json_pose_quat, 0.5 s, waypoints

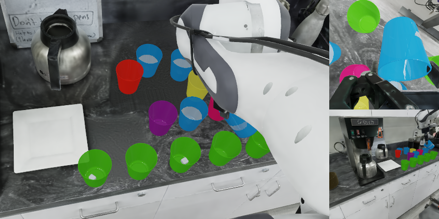R 549 -208 199, -25 -17 -95, -58 82 0, 74. Camera 178 164 854, 49 -26 -83, -24 -96 15
{"arm": {"position": [0.549, -0.208, 0.199], "rotation": [0.148, 0.300, -0.941, 0.045], "gripper": 0.074}}

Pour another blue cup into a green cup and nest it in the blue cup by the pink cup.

{"arm": {"position": [0.587, -0.274, 0.202], "rotation": [-0.081, 0.254, -0.964, -0.023], "gripper": 0.035}}
